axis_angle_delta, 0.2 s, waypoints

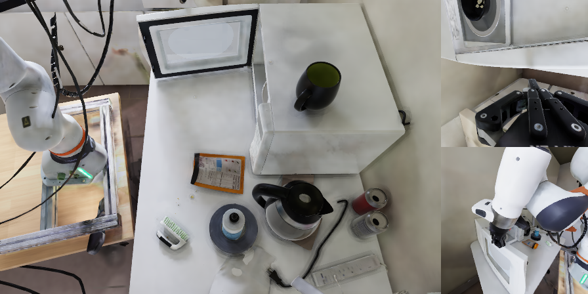R 444 391 332, 54 -11 -83, -81 19 -55, 0. Camera 357 -515 960, 11 45 -89, 97 -24 0

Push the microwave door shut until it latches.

position: -0.6 -0.7 -4.3; rotation: -0.68 0.31 -0.66 1.5
